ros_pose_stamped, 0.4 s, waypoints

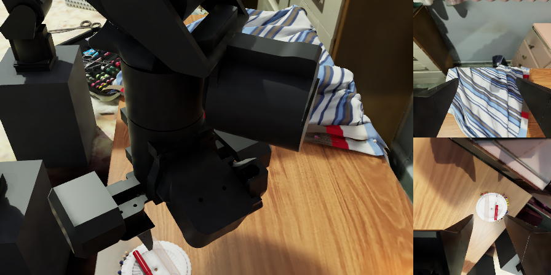R 254 -292 80, -3 1 -100, -86 -51 2, 45. L 352 163 288, 78 -2 -62, -1 -100 2, 86. Camera 269 -542 406, 6 76 -65, 100 -7 1
right_pose: {position: {x: 0.2537, y: -0.2923, z: 0.0805}, orientation: {x: 0.868, y: -0.497, z: -0.012, w: 0.004}}
right_gripper: {position: 0.0454}
left_pose: {position: {x: 0.3521, y: 0.1634, z: 0.2885}, orientation: {x: 0.900, y: 0.001, z: 0.435, w: 0.010}}
left_gripper: {position: 0.0860}

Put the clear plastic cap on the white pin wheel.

right_pose: {position: {x: 0.2541, y: -0.2924, z: 0.0925}, orientation: {x: 0.868, y: -0.497, z: -0.012, w: 0.004}}
right_gripper: {position: 0.0502}
left_pose: {position: {x: 0.3523, y: 0.1634, z: 0.2885}, orientation: {x: 0.900, y: 0.000, z: 0.435, w: 0.010}}
